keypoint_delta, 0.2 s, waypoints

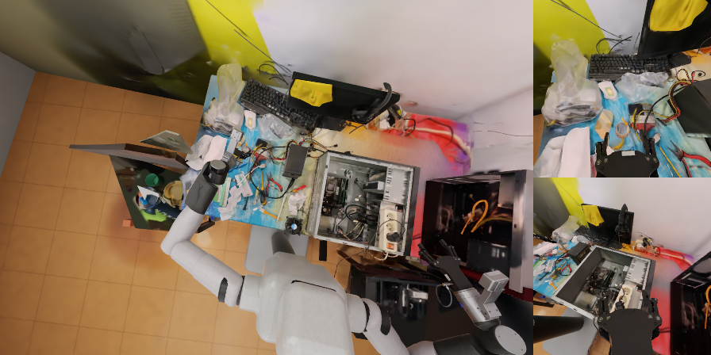R 583 698 -171, -14 58 80, 99 1 17, 70. L -119 962 241, 27 79 55, 90 0 -44, 70. Camera 1111, 0 100 10, 100 0 0

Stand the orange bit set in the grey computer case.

L500500500496500502504500498
